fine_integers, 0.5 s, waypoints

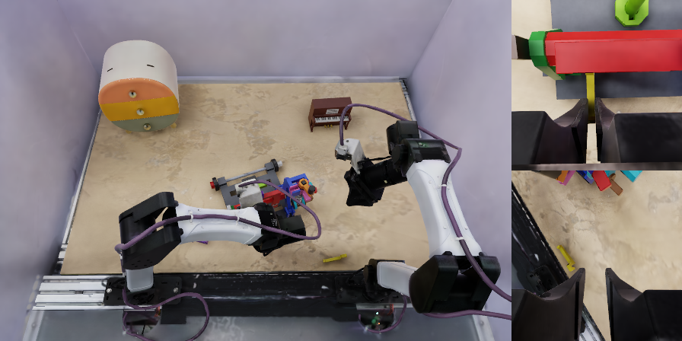R 197 -235 183, 13 58 -80, 87 -46 -20, 22. L 164 21 61, 63 22 -75, 33 -94 0, 8. Camera -162 13 966, 49 -1 -87, -1 -100 0
19659,-23499,18260,-22736,-12702,-5692,2228,16447,2073,6070,-27888,-4746,-10618,768

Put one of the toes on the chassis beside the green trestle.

19654,-23506,18250,-22757,-12704,-5670,2119,16918,2057,5960,-27904,-4814,-10498,0
